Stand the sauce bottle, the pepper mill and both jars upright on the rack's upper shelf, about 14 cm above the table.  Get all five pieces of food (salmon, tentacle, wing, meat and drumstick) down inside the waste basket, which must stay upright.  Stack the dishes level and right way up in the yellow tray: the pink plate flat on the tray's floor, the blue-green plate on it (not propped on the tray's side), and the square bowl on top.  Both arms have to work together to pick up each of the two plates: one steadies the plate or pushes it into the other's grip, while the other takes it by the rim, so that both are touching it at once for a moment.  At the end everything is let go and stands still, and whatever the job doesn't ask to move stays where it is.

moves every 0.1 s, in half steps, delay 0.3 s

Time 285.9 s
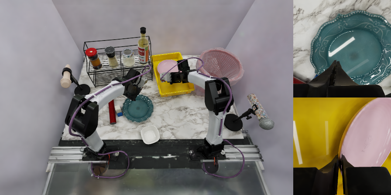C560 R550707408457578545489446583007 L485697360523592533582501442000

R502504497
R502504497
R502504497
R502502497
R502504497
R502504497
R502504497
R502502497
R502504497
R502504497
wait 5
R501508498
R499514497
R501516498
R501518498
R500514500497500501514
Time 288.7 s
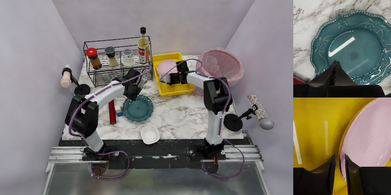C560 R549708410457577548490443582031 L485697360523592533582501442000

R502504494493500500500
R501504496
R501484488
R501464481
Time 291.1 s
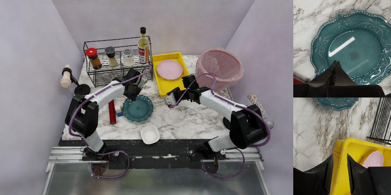C560 R535690358428566520462438568028 L485697360523592533582501442000

R438486432532458528500
R440490431532460528500
R442492432532460528500
R445484442532464528500
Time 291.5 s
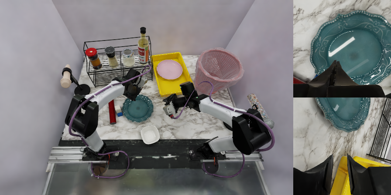C560 R529693347421560510455432558028 L485697360523592533582501442000

R450480452532468528500
R456478461528472526500
R465474474525478524500
R467474478522480522500
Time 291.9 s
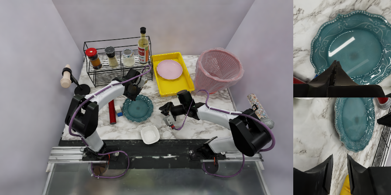C560 R524698336416555500452427548028 L485697360523592533582501442000

R471480478518482519500
R473486475518482517500
R478490476516484516500
R480488477516484516500
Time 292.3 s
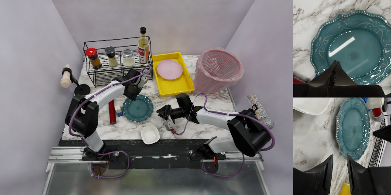C560 R520698333414550496453422541028 L485697360523592533582501442000

R478486478516486516500
R480486477514486514500
R480484479514486514500
R486484486513488513500
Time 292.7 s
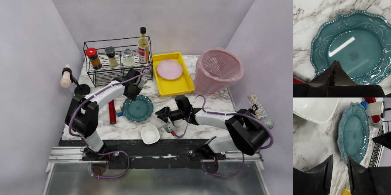C560 R519699330413549493453421538028 L485697360523592533582501442000

R487482491513490513500
R489482491512492511500
R489482491512492511500
R491484492512492511500
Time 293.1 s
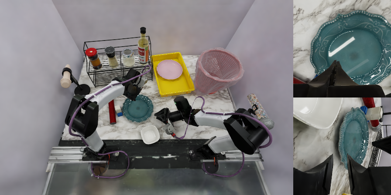C560 R518700328412548492453420536028 L485697360523592533582501442000

R490482493511494509500
R491482499509496508500
R492482502507498507500
R496488502504500505500
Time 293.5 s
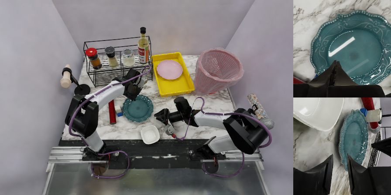C560 R518700327412546491453418534028 L485697360523592533582501442000

R499492502
hold
hold
hold
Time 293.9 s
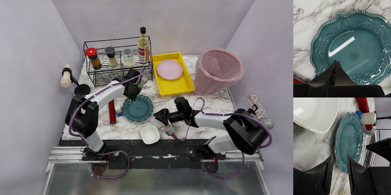C560 R516697327410543491456415530028 L485697360523592533582501442000

R503504499
R503504499
R503504499
R503504499
hold
R503504499
R503504499
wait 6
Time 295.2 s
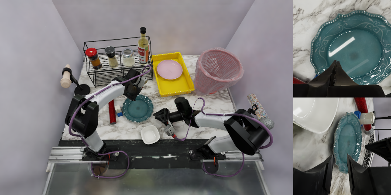C560 R516697327410543491456415530028 L485697360523592533582501442000

hold
hold
R493514507 L503514499
R488528511 L503528499
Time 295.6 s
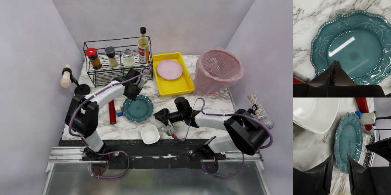C560 R517698327411544491456416531028 L485697360523592533582501442000

R475542519 L504550498
R467544524 L504564498
R466528525508500503500 L504558501
R463508530513500506500 L506550506
R460494538514502507500 L508538513
R461492541514502507500 L508534513
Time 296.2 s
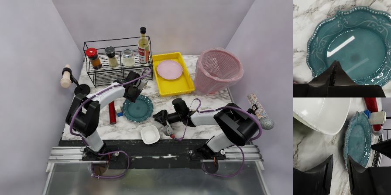C560 R515707327412546488453419535028 L484704358521593531582500442000

R464490539513502506500 L506530509
R469494535511502505500 L506522506
R472496532509502504500 L504514505
R470500530508502503500 L504510505
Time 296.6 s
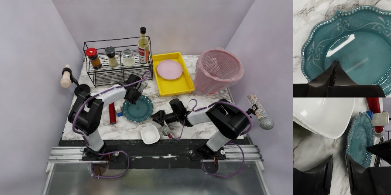C560 R512708329411545488454418533028 L484708359522592532582500442000

R470504530509504501500 L503510502
R471506529507504500500 L503510499
R477506523507504500500 L501508498
R483506522506504499500 L498506499
